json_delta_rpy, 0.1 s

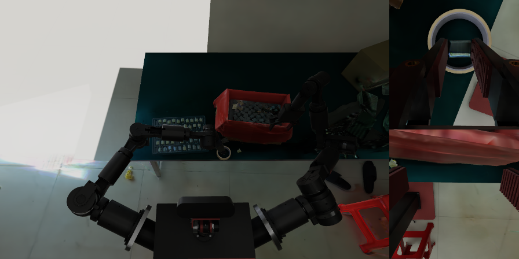R 452 -437 240, 2 0 -100, -1 -100 0, 86. L 405 -146 71, 11 -29 -95, -94 -35 0, 25. Camera -127 37 1301, 48 -1 -88, -1 -100 1

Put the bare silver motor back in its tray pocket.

{"left": {"position": {"x": 0.9, "y": 0.5, "z": 0.3}, "grip": 0.24}}
